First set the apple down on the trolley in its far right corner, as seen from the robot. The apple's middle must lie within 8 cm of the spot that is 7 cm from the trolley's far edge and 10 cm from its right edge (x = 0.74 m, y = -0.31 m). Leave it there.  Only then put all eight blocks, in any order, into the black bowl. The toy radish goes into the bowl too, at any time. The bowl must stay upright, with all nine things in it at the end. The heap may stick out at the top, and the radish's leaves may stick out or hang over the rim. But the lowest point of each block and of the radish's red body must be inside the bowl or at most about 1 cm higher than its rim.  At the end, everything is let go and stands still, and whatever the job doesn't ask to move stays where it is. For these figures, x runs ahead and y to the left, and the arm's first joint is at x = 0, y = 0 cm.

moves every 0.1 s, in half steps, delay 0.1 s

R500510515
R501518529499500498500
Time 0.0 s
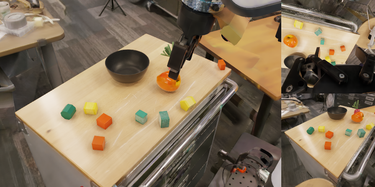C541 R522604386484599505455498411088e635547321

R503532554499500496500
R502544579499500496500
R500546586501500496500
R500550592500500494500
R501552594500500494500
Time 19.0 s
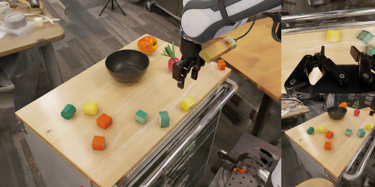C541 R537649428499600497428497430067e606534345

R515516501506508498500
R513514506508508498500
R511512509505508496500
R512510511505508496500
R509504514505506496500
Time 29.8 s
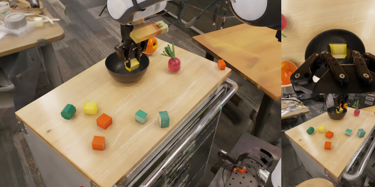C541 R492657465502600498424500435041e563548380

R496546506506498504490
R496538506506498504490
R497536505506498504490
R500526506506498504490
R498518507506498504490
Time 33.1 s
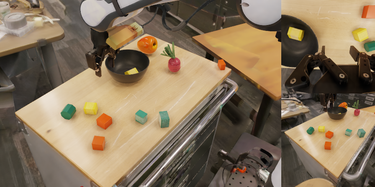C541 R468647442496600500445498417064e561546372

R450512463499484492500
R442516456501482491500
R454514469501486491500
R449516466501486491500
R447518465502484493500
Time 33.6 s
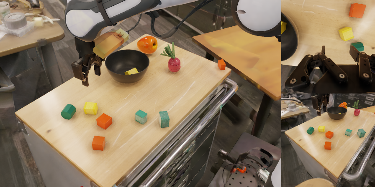C541 R458648432497600500454498411064e558548371

R438520459500482494500
R435524456500482494500
R440526463502482493500
R449526472502486493500
R462520487502490493500
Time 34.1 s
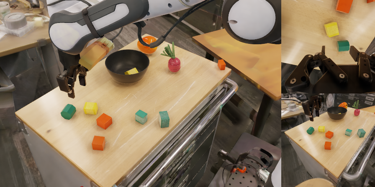C541 R447651421497600499464498407064e553550370

R468518493502492493500
R474516498502492493500
R476516497502492493500
R479516499502494493500
R481514500502494493500
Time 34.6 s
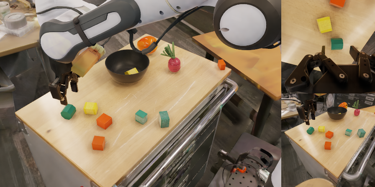C541 R442654417497600499469498405064e549553370

R486512502502496493500
R489514504502498493500
R489516506502498493500
R489516506502498493500
R492514507502498493500
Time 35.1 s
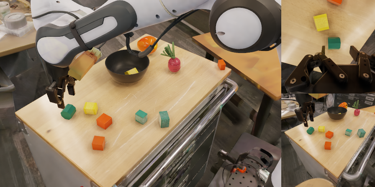C541 R440656415497600499471499404064e547554370

R492510509
R495508510
R495506512
R495504512
R495504512
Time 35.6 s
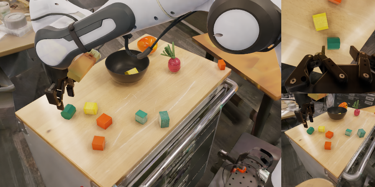C541 R440657415498600499471499404064e547555370

R497504509
R497504505
hold
hold
hold
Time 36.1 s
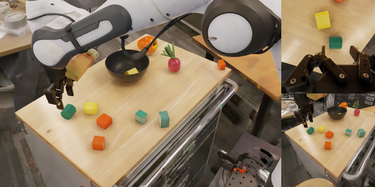C541 R439658416500600500472500404064e545557371

hold
hold
hold
hold
hold
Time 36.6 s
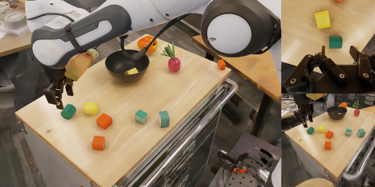C541 R439658416500600500472500404064e545557371

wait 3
R504512499
R505524496
R503544497
R502560499
R496560501
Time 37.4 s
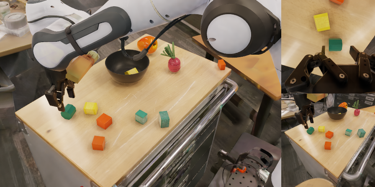C541 R440660415502600499471500404064e544558371

R493556504
R491544505502498506500
R489536506502498506500
R491524505502498506500
R491516505502498506500
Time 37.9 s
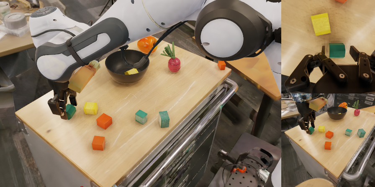C541 R440668415503600499471500404064e542560372

R491512505502498506460
R491508505502498506460
R491508505502498506460
R495508504501498504460
R497506503501498504460
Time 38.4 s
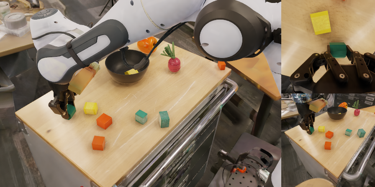C541 R439669416501600500471500404040e542560372

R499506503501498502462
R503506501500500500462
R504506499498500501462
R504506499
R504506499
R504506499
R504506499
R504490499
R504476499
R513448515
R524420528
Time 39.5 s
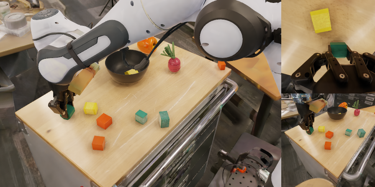C541 R439669416500600500472500404037e543560372

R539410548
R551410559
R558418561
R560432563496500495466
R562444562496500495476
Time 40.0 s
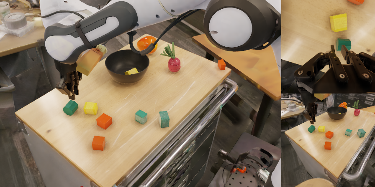C541 R444658427498600502472501404020e547556374

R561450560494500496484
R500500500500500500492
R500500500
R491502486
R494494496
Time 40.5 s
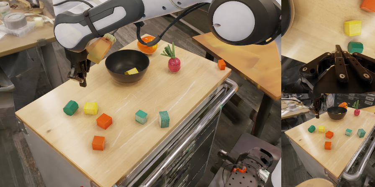C541 R450656435499600502473502404000e550555376

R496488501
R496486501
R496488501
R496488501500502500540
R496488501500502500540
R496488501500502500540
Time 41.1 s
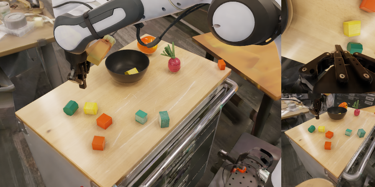C541 R450656435499600502473502404007e550555375

R497488499500502500540
R499492496500502500540
R501496496497502499535
R503498495497502499526
R503498495497502499517
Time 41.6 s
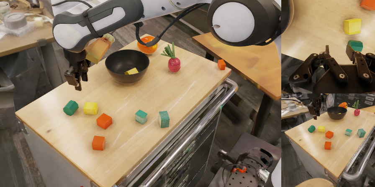C541 R449655435498600503473503404052e550555375

R505500496497502499508
R503500497
hold
hold
hold
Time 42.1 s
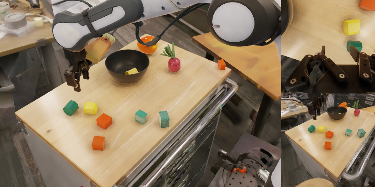C541 R449655435499600502472502404065e550555375

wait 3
R491498486500502500500
R483496474499504498500
R468498454497508499500
R458500440497512499500
R452514436497514499500
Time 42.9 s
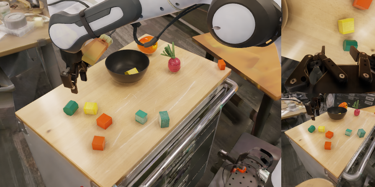C541 R447654430499600502469501405065e549555374

R448526437496514499500
R459552459497510499500
R470574478497508499500
R480576498
R482568508
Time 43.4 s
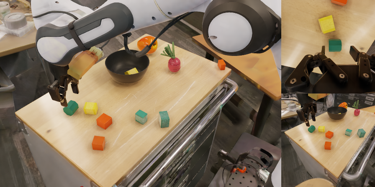C541 R442659419502600500463500407065e545557371

R480554511
R480544511502500506500
R481530512502500506500
R482522510502500506500
R482516510502500506460
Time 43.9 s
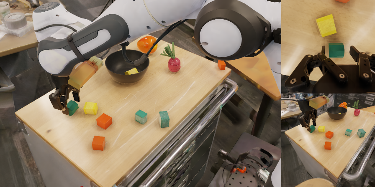C541 R442667419503600499462500408065e543560373

R482512510502500508460
R484512509502500508460
R484512509502500506460
R490514507501500504460
R494512506501500502463
